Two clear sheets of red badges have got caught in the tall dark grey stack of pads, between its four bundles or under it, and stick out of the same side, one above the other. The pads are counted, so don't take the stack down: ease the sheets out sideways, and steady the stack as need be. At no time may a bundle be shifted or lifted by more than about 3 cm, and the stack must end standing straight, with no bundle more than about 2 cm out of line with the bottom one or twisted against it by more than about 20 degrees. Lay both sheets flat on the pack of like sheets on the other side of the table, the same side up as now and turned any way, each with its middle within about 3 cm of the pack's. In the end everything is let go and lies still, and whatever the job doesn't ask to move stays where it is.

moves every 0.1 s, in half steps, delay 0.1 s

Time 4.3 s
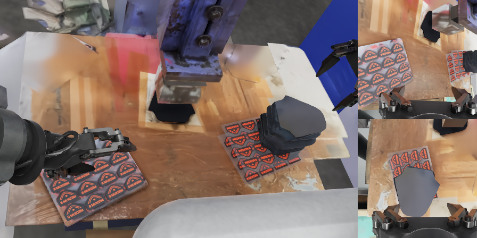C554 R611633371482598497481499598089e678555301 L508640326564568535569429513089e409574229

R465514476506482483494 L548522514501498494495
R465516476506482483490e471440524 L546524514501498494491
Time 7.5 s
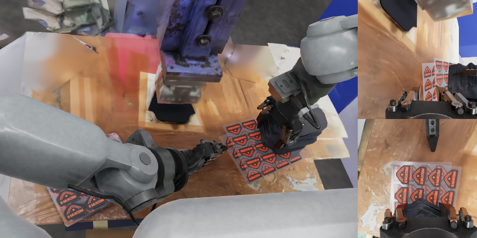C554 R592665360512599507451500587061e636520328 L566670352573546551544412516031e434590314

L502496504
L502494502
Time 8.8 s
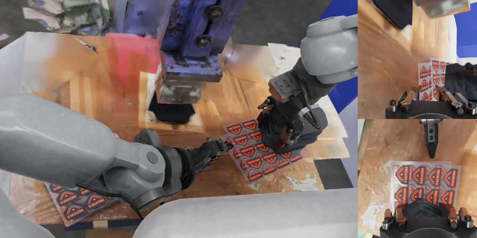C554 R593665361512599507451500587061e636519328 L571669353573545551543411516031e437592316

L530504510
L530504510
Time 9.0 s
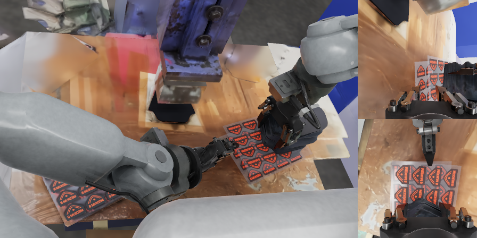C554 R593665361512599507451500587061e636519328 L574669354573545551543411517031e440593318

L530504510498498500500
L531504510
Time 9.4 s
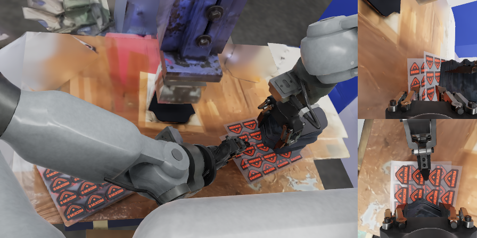C554 R593665361512599507451500587061e636519328 L580669356573545551542411517028e445596321

L496494502500498500474
L498492500500500500482
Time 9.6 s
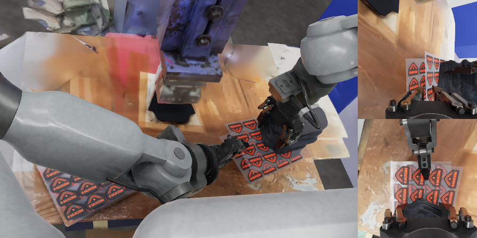C554 R593665361512599507451500587061e636519328 L580668356573545552542411518013e445597321

L498496498498500500492
L498498498498500500492
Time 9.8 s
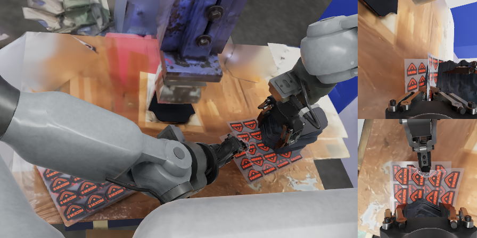C554 R593665361512599507451500587061e636519328 L580668357573545552542411518008e444597320

L504490501500500500492
L508480503
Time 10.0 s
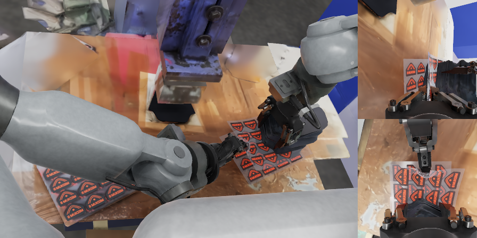C554 R593665361512599507451500587061e636519328 L580667357573545552542411518008e444596320

L513472506
L515472506
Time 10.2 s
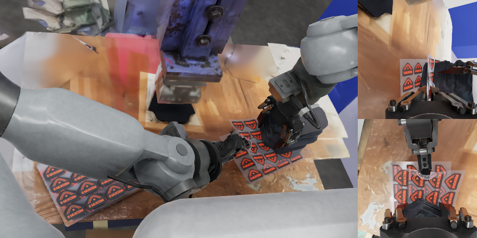C554 R593665361512599507451500587061e636519328 L581665357573545552542411518009e445595321

L515472506
L515474504e502504500
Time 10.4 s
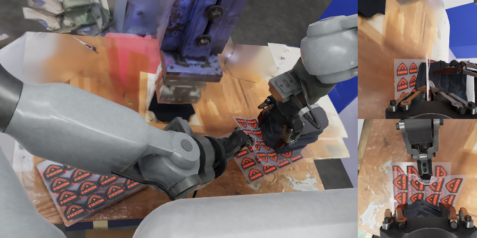C554 R593665361512599507451500587061e636519328 L583662358573545552542411518009e445595322

L508476503e498506496
L504478500
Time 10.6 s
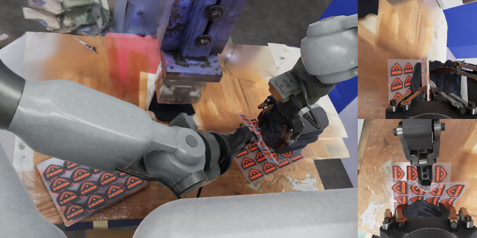C554 R593665361512599507451500587061e636519328 L584660358573545552542411517009e446594322

L496482497
L492480497
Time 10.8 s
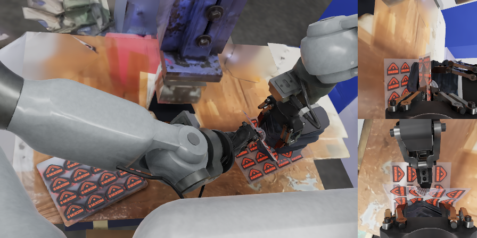C554 R593665361512599507451500587061e636519328 L584658358573545552542411517009e445594322

L494488499
L498496498
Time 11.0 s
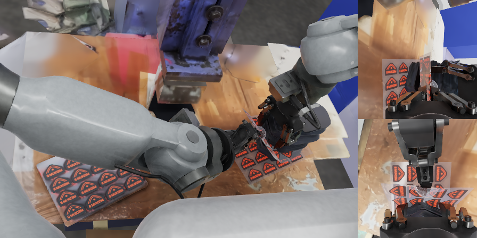C554 R593665361512599507451500587061e636519328 L584656358573545552542411517009e444593321

hold
hold
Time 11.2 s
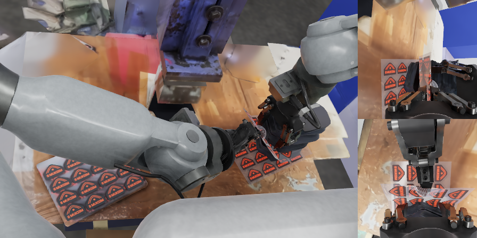C554 R593665361512599507451500587061e636519328 L584656358573545552542411517009e444593321

L489506495
L481512492498500502492
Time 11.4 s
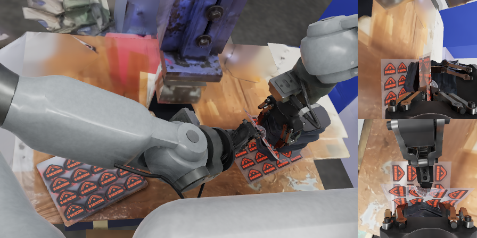C554 R593665361512599507451500587061e636519328 L583656358573545552542411517009e444593321

L485512492
L487506492
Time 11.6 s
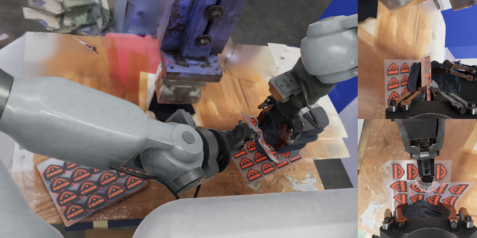C554 R593665361512599507451500587061e636519328 L582657357573545552543411518009e443593320

L485504492
L485506492
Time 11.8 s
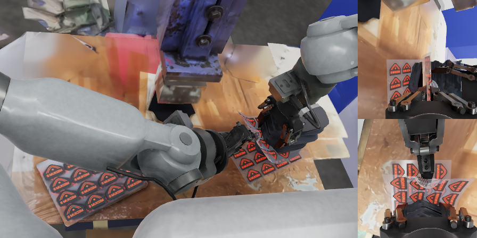C554 R593665361512599507451500587061e636519328 L580657357572546552543411518009e442593320

L491504495
L491504495
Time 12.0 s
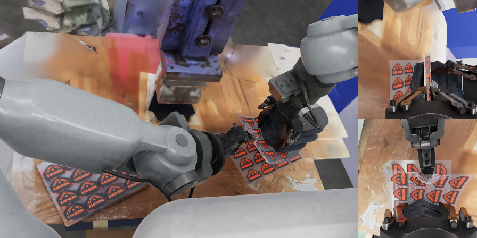C554 R593665361512599507451500587061e636519328 L579658356572546552543411518009e441593319

L491504495
L489504493
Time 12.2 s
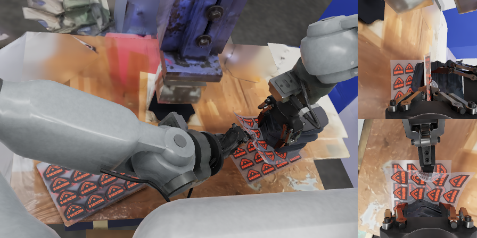C554 R593665361512599507451500587061e636519328 L578658356573546552543411518009e440593318

L489502493
L491502495
